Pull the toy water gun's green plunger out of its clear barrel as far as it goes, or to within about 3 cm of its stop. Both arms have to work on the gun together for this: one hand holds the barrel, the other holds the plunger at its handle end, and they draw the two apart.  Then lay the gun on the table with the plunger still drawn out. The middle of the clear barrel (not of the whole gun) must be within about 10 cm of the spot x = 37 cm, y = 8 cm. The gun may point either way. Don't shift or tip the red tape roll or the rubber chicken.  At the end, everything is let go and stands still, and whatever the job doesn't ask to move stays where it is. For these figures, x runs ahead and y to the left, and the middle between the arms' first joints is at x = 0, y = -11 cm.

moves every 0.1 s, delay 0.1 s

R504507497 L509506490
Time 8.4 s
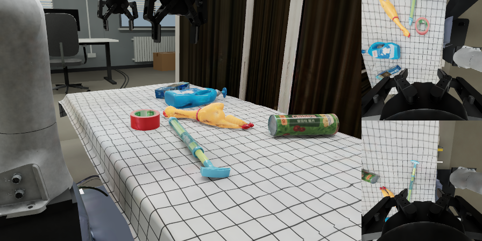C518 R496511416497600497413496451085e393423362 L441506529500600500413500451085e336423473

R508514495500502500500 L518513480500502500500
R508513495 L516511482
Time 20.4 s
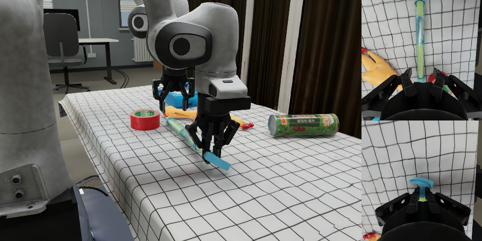C518 R517576405500600500405500467015e454421389 L493565468499600500405499468062e408426491

R500504499500500500537 L501502498
R500503499500500500537 L501502499
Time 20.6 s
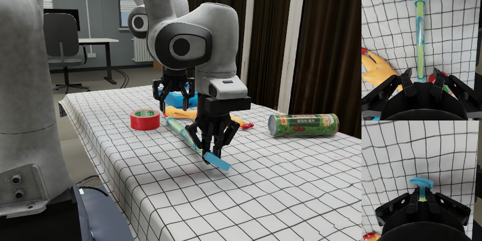C518 R517576405500600500405500467016e454421389 L493565468500600500405500469062e408426491

R501502500500500500536
R501501500500500500526
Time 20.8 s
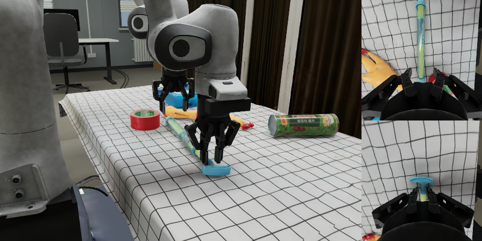C518 R517576405500600500405500468030e454421389 L493565468500600500405500469062e408426491

R500501500500500500517
R499502500500500501508
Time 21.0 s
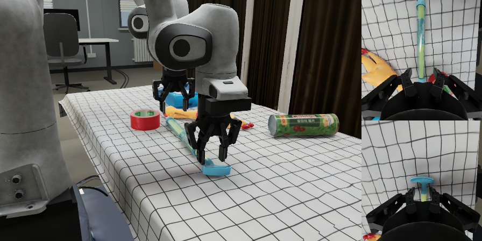C518 R518576405500600500405500468048e454421389 L493565468500600500405500469062e408426491

hold
hold
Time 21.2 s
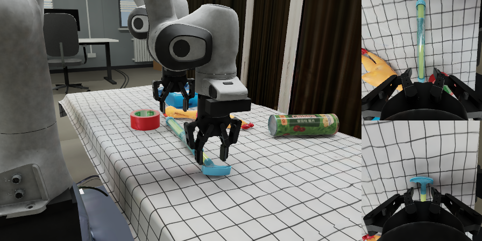C518 R517577405499600500405499468052e455422389 L494565468500600500405500469062e408426491

hold
hold
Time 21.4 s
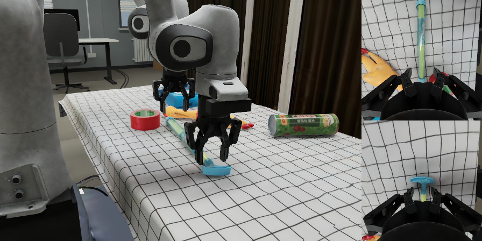C518 R518576405499600500405499468052e455422389 L494565468500600500405500469062e408426491

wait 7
R498501499 L501511500
R497503498 L502521500
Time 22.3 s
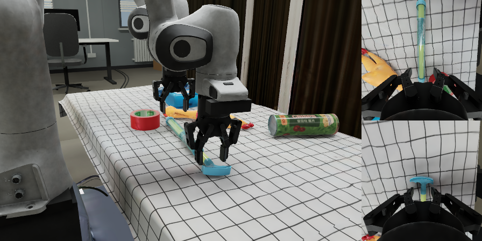C518 R517577405499600500405499468052e455422389 L494565468500600500405500469062e409427491

R497503498 L502519500
R499503499 L502514501
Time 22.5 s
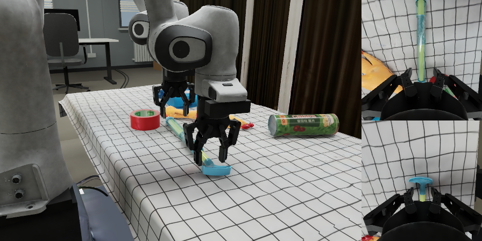C518 R517577405499600500405499468052e455422389 L494570468500600500405500469062e412429492

R500503500 L501509501501499500500
R500504500 L500513500
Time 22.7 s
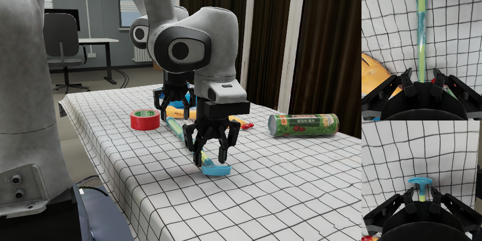C518 R517578404499600500405499468052e456422389 L494572468500600500405500469062e414430492

R500504500 L500514500
L501506501
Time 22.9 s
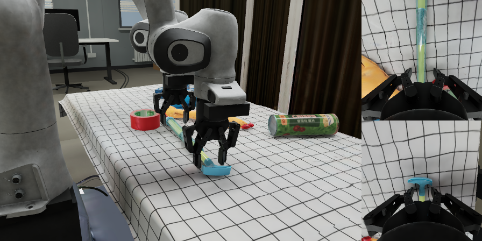C518 R516579404499600500405499468052e456422390 L494576468500600500405500468062e416431492

R501501500500500499500 L501503502
R501501500 L501505500
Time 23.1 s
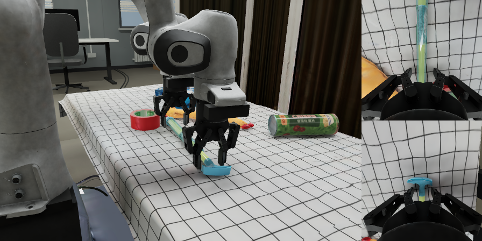C518 R516579405499600500405499468052e457423390 L494577468500600500405500468062e417432492

R500502500 L500508500
R499502500 L500508500
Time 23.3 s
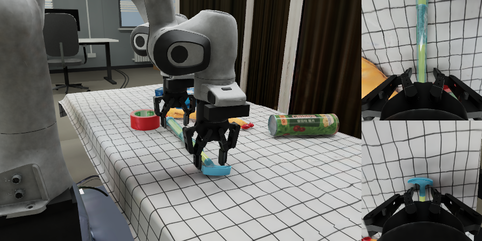C518 R517579404499600500405499467052e457423390 L494578468500600500405500468062e417433492

R500501500 L500505501
R500501500 L501503501
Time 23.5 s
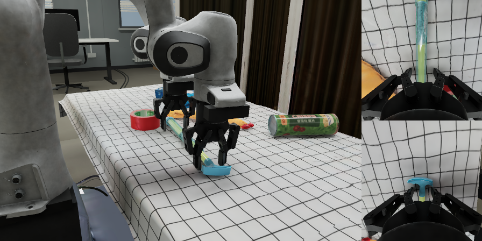C518 R517580405499600500405499467052e457423390 L494580468500600500405500468062e418434492

R500501500500500499460 L501502501500500500460
R500501500500500499460 L501501501500500500460
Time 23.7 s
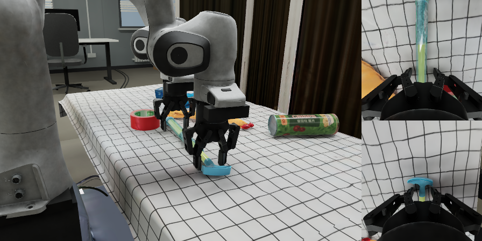C518 R517580405499600500405500467050e457423390 L494580468500600500405500468061e419434492

R499500500500500500460 L500500501500500500460
R500500500500500500462 L500500501500500500460
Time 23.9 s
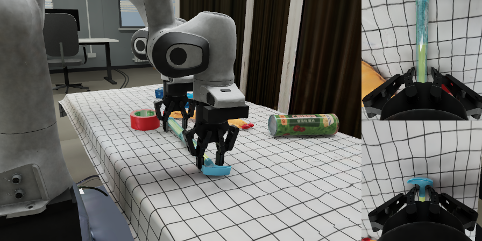C518 R516580404500600500405500467033e458423390 L494580468500600500405500468046e419434492

R500500500500500500472 L500500500500500500460
R500500500500500500482 L500500500500500500468
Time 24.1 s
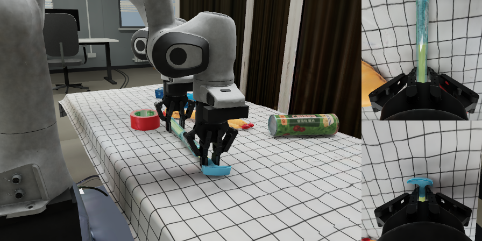C518 R516580404500600500405500467017e458423390 L494580468500600500405500468029e419434492

R500500500500500500485 L499500500500500500474
R500500500500500500485 L499500500500500500474
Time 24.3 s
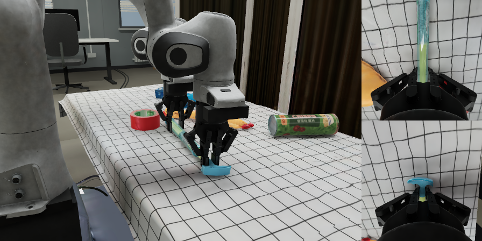C518 R517580404500600500405500467015e458423390 L494580468500600500405500468026e419434492

R500500500500500500485 L499500500500500500474
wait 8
R500492500 L500492500
R500484500 L500485500
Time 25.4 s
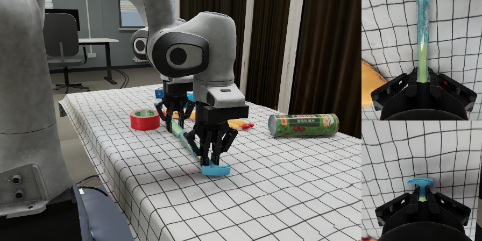C518 R516580405500600500406500467015e457423390 L494580468500600500405500468026e419434492

R500472500 L500473501
R500467500 L499468501
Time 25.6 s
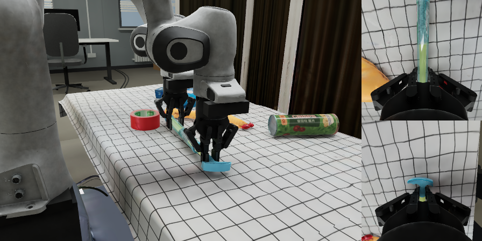C518 R517576405500600500406500467015e453421388 L494576468500600500405500468026e416432491

R501466506499499500490 L494466512500498501490
R502466510499497500490 L490466522500497501490
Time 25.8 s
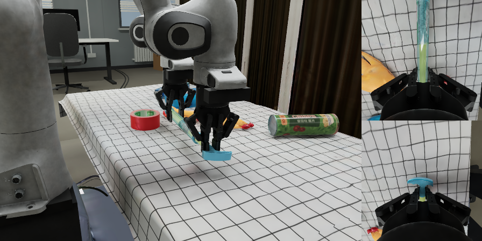C518 R517569405500600500406500467015e446418385 L494569469500600500405500467026e411428491

R504478514499496500490 L486478532500496501490
R504489514500496500490 L484489533500495500490
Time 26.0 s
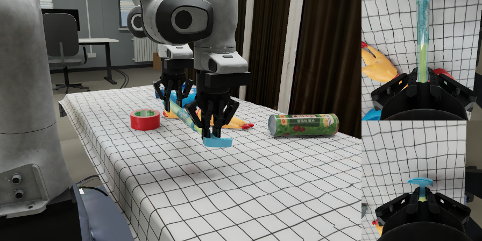C518 R517562408500600500407500465015e441417383 L492563474500600500406500465026e405425492

R504499511500496500490 L487498525500496500490
R505499512500497500490 L487498526500496500490
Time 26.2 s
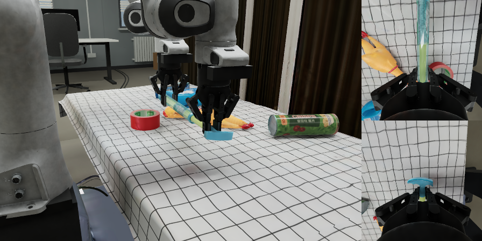C518 R518561412500600500408500461015e440417384 L487562482499600500408499461026e401422492

R506497513500496500490 L486496529500496500490
R505498513500496500490 L486497528500496500490
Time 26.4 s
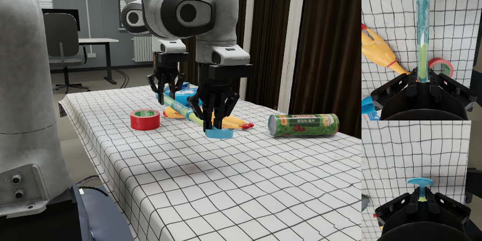C518 R518560413500600500409500459015e440417384 L486561485499600500409499459026e399422493

R504499513500496500490 L485498528500496500490
R505500513500496500490 L484498527500496500490
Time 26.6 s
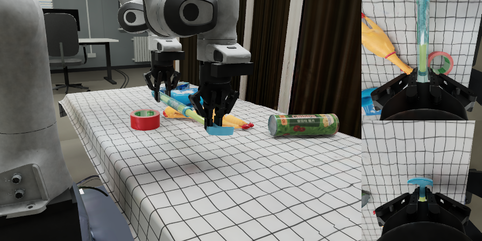C518 R519560417500600500410500456015e441417385 L482561491499600500410499457026e396421493

R505500513500496500490 L485498526500496500490
R505500514500496500490 L484498527500496500490
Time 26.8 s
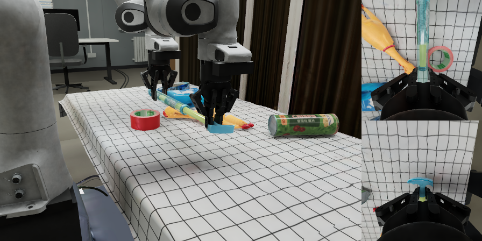C518 R520560420500600500412500453015e442417386 L479561497499600500411499454026e394420493

R505500514500496500490 L483499526500496500490
R505500513500496500490 L483498525500496499490
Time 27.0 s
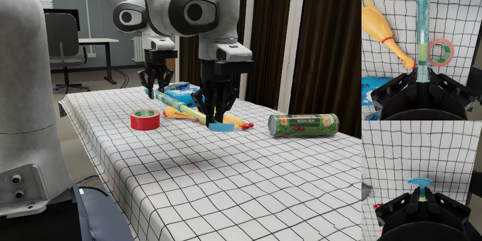C518 R520560422500600500413500451015e443418387 L475561502499600500413499451026e391419494

R505500514500496500490 L482498527501496499490
R505500513500496500490 L481499525500496500490
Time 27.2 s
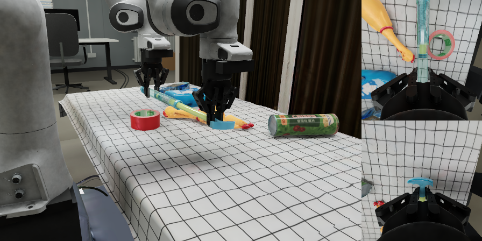C518 R521560426500600500414500448015e444418388 L471561507499600500414499449026e388418494

R504500513500497501490 L483499523500496500490
R505500514500496501490 L481499525500496500490
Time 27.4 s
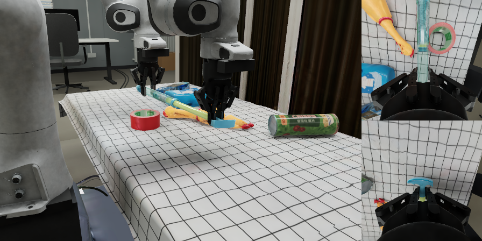C518 R522560429500600500416500446015e445418389 L467560512499600500416499446026e386418494

R506500515500496500490 L480498524501495500490
R505500514500496500490 L480498523501496500490
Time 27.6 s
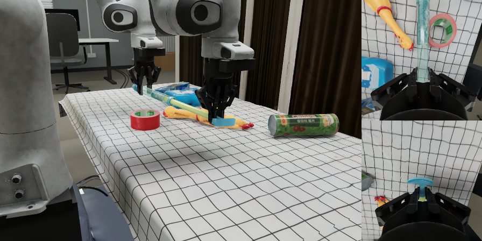C518 R523560432500600500418500443015e446419391 L463560517499600500418499443026e384417494

R504500514499496500490 L479499524500496500490
R505500513499496500490 L478499524500496500490
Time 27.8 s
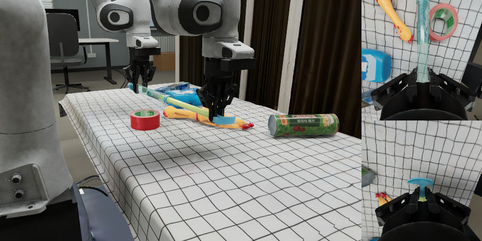C518 R523560435500600500420500441015e447420392 L459560521499600500419499441026e381417494

R506500513500496500490 L479499522500496499490
R505501514500496500490 L478499522501496499490
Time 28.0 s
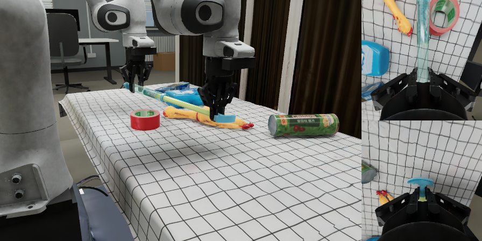C518 R524560438500600500421500438015e448420393 L454560526499600499421499438026e379416494

R506501514500496500490 L477499521501496500490
R505500514500496500490 L478499521501496500490
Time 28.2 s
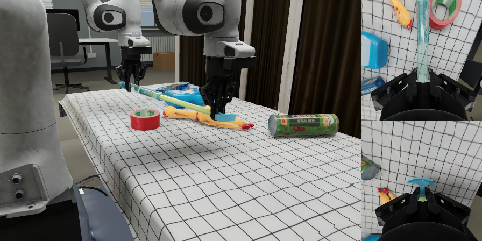C518 R525560441500600500423500436015e449421394 L449560529499600500423499436026e377416493

R505500512500497500490 L480498519501497500490
R505499508499497500490 L485499514500497500490
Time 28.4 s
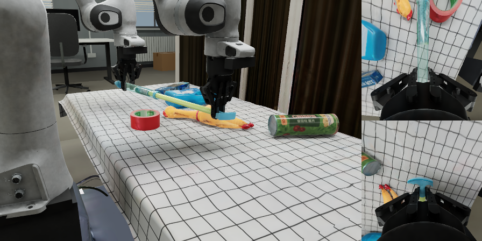C518 R525560444500600500425500433015e451421396 L444560534499600500425499434026e375416493

R504500508 L486499512
R503500506499498500490 L490499510500498500490
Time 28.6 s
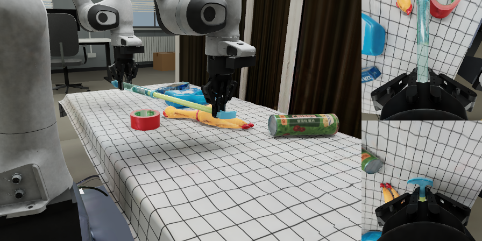C518 R526560446500600500427500432015e451422396 L441560536499600499427499432026e373415493

R502500503 L492498507
R503500502 L494498506
